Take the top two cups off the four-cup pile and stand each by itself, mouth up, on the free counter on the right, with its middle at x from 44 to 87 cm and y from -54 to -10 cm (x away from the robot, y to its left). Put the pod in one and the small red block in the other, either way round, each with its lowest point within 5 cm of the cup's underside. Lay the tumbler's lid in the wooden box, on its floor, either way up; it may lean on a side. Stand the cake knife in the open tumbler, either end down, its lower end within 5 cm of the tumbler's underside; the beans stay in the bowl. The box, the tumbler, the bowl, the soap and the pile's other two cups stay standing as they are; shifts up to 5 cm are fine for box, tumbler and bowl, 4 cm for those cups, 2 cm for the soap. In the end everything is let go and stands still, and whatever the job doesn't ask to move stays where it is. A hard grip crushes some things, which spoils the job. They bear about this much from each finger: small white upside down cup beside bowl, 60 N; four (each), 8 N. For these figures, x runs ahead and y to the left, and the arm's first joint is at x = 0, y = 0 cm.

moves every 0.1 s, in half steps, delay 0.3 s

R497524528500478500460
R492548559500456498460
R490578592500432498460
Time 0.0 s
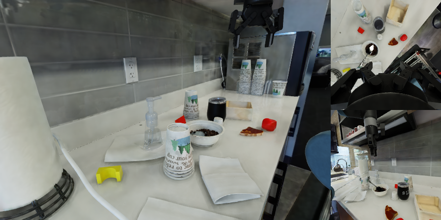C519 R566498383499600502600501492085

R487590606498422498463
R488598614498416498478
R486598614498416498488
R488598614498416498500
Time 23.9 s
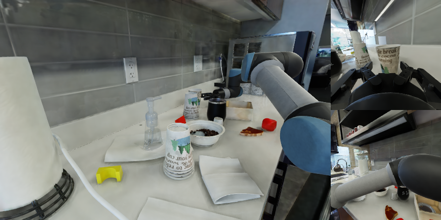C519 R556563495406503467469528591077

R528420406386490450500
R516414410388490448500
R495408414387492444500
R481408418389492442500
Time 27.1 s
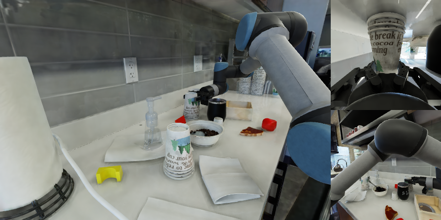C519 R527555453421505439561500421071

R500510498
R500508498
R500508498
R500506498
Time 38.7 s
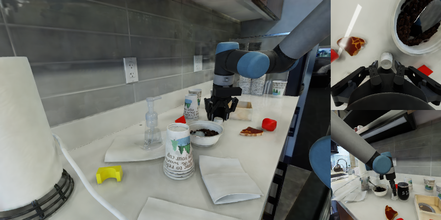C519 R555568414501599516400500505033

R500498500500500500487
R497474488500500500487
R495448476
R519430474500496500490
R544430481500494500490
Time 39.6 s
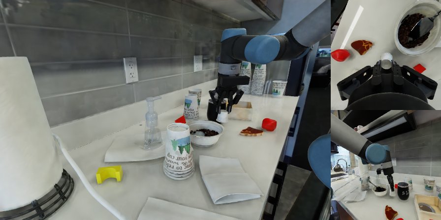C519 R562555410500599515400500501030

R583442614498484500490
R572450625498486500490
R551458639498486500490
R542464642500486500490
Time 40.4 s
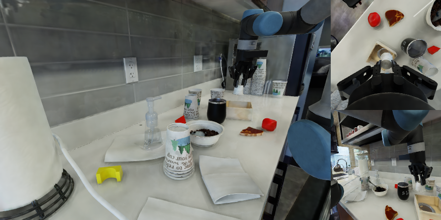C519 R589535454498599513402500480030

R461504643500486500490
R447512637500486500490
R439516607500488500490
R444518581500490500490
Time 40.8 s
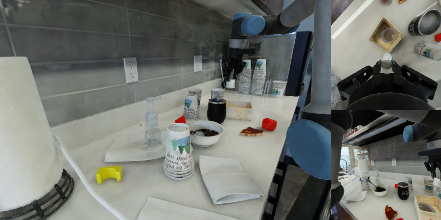C519 R585534481496599513404500471030

R468510540500494502490
R486506516
hold
hold
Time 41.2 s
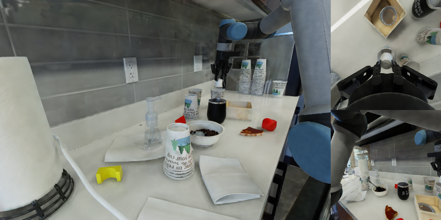C519 R577536494496599513406500466030

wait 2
R504522502
R506544501
R506560499
R504562500
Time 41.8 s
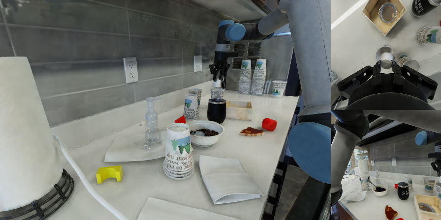C519 R577537494495599513406500466030

R504564500
R504564500
R502552500
R502540500
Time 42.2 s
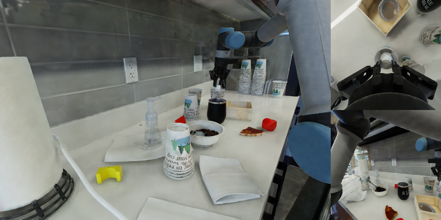C519 R577548494495599514406500465030

R502522500
R502512498
R502506500
R502504500
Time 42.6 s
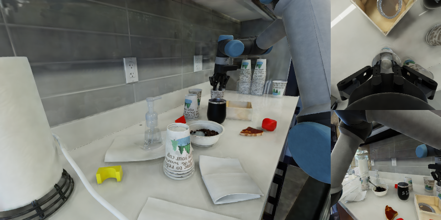C519 R577555494495599514406500465030

R502504500
hold
R502500500498500500514
R502500500498500500507
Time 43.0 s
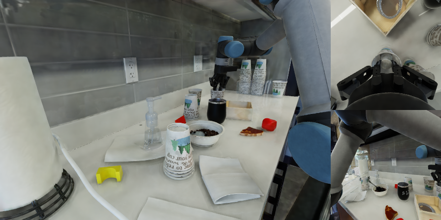C519 R577555494495599513406500466030

R502498500500500500507
R500500502
hold
hold
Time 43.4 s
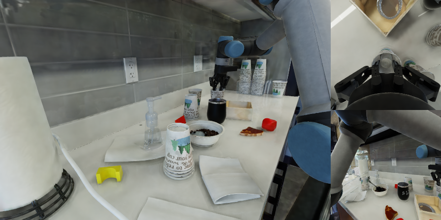C519 R577555494495599513406500466037

hold
hold
hold
R502468496
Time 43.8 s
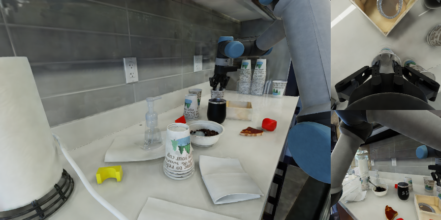C519 R577555494495599513406500466037

R503438492
R494430460498496498521
R482444432498492498521
R458470396496486498519
R441484380496484498507
R420502376494482499500
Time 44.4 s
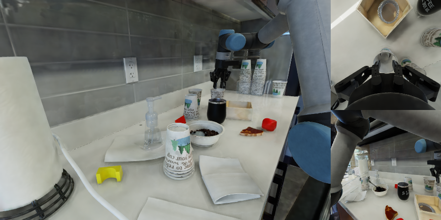C519 R576545488495599512407500464051

R414508379496482496500
R407518387496482496500
R403520390496484496500
R398526396494484497500
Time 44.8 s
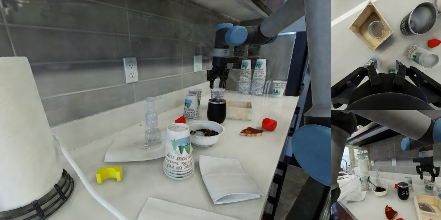C519 R562545464496600508412500453058

R394528399496482496500
R391534405496482496500
R387536410496482496500
R385542426496484496500
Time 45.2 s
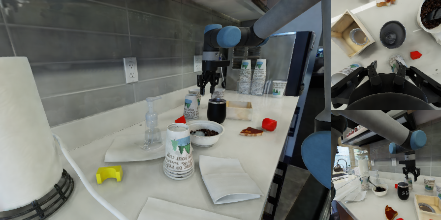C519 R543550445497600504417500444058

R380546437496482496500
R398544467496486496500
R417536491498488496500
R456522507498494498500
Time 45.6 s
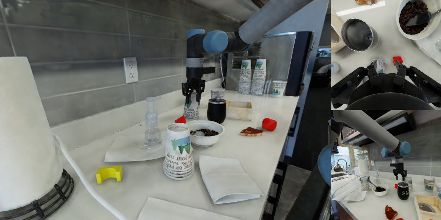C519 R525556433499600501423500436058

R480510502
hold
hold
hold
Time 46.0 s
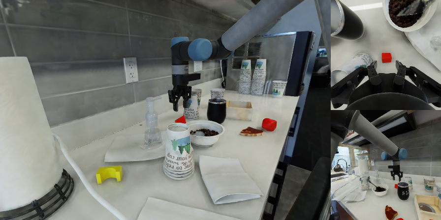C519 R515560432500600500426500432058

R500522500
R500542500
R502552498
R502548498
R502538498
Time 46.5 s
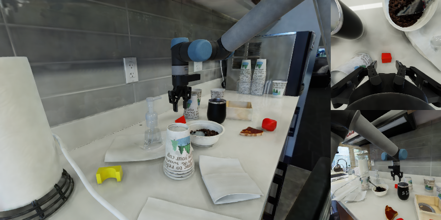C519 R515564432500600500426500432058

R502530498
R502516498
R502510498
R502504498
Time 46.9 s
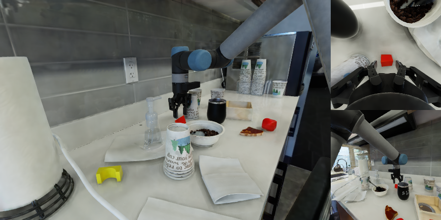C519 R514571432500600500426500432058

R502504498
R502502498
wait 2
R500500498500500500460
R500498498500500500460
R500498500500500500461
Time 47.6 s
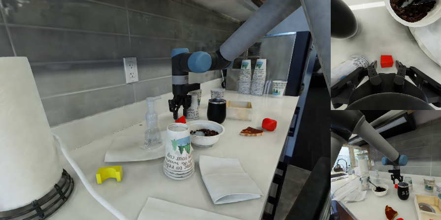C519 R515571432500600500427500432058

R500498500500500500477
R500498500502500500485
R500498500502500500485
R500498500500500500485
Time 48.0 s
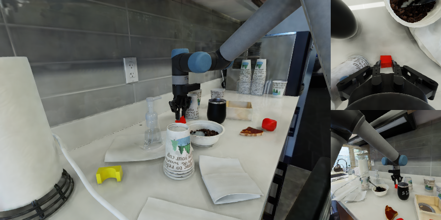C519 R515571432500600500427500432032

hold
hold
hold
hold
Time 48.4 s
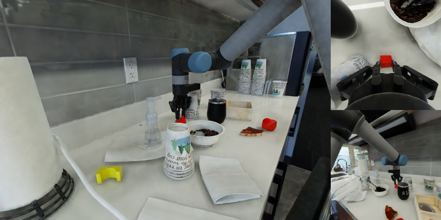C519 R515571432500600500427500432032

hold
R500472500
R500446500
R500418504
R503410508
R509388525502498500490
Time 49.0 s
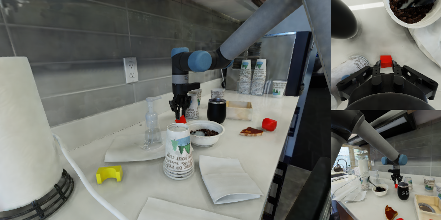C519 R515567432500600499427500432032

R517374540502496500490
R530376571500478500490
R538392588500464500490
R548418609500452500490
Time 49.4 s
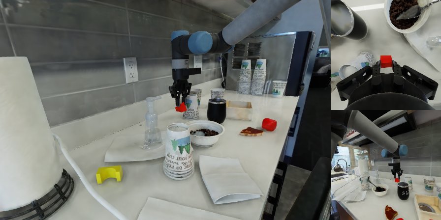C519 R517545437501600500428500430032

R551436617500454500490
R556464629500452500490
R557478633500452500490
R559502634500452500490
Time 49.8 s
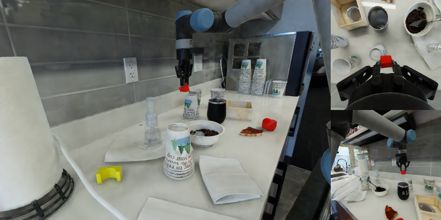C519 R525530456500600500451500413032

R559512632498452500490
R556536627498452500490
R554548623498452500490
R541556594500462500490
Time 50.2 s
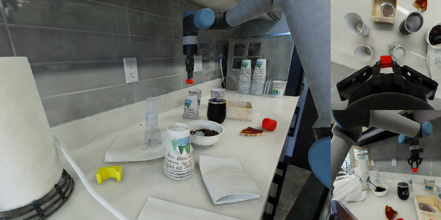C519 R534529478500600500476500403032

R532554571500470500490
R516534534500484500490
R508516515500494500490
hold
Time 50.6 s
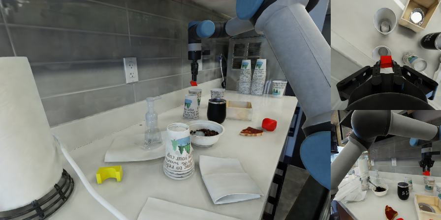C519 R543538497500600500503500400032

hold
hold
hold
R504526502
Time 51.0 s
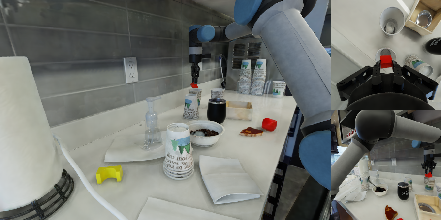C519 R543540498500600500504500400032

R506550503
R506570501
R502572502
R502560500
R502548500
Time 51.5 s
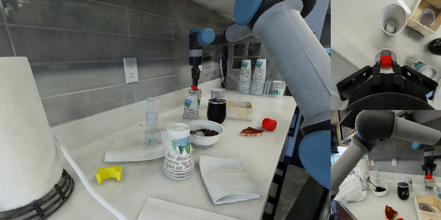C519 R544548498500600501505501400032

R502526498
R502516498
R502508498
R502506498
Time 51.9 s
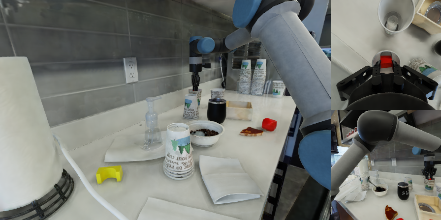C519 R544554498500600501505501400032

R500506500
R500506500
R500504500
hold
R500500500498500500514
R500498500498500500508
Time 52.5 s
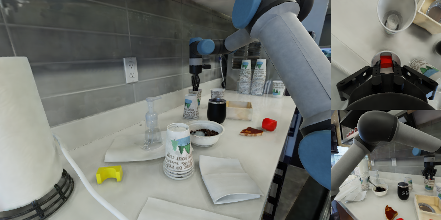C519 R544555498500600500504500400032

R500498500500500500508
hold
hold
R500496500
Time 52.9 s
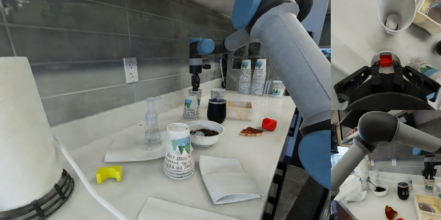C519 R544555498500600500504500400040

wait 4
R500466500
R500434498
R491428457500490498500
R480446414502482496500
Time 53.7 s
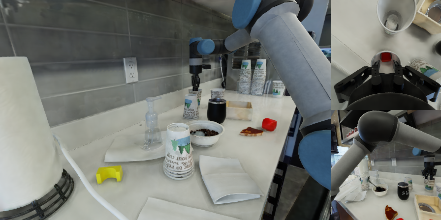C519 R544554498500600500504500400040

R472466370501472494500
R466476359503470494500
R465486349503468494500
R465492349503470494500
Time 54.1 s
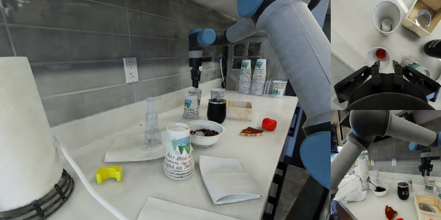C519 R541543485502600500514500401040

R465496347503470494500
R465500347503468494500
R465502347503468494500
R467506349503468494500
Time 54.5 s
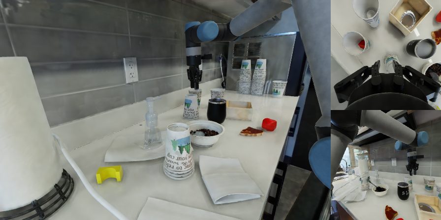C519 R535541458506600503533501405040

R467508347503470494500
R467510347503468494500
R465512347503468494500
R465514349503468494500
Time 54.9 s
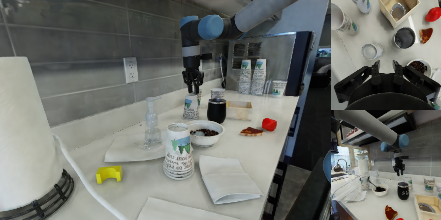C519 R529542430509599507551501414040

R467514349503470494500
R467516349503470494500
R467518349506468495500
R468522351506468495500
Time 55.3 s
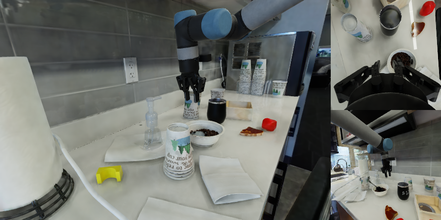C519 R523544402511599511567501426040

R474520374504474496500
R479518400504480496500
R490510447502490498500
R497506476
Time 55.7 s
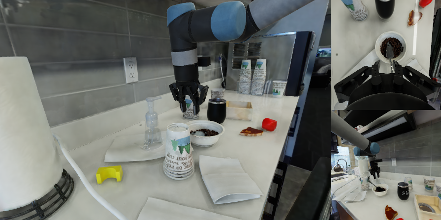C519 R517547374512598516581500441040

hold
hold
hold
hold
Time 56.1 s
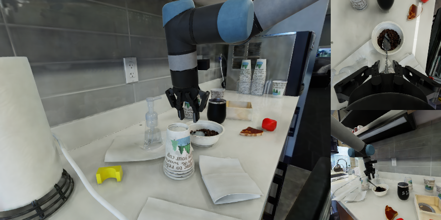C519 R516548369512598517583500444040

hold
R502526500500504500500
R502552502500506500500
R502568502
R502568502
R502552502
R502538502
R502518502
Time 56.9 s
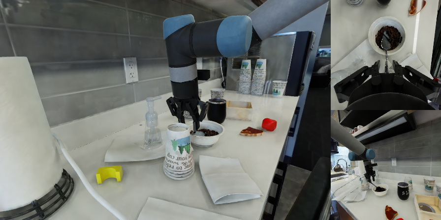C519 R516558369512598517581500442040

R502510500
R502504502
hold
hold
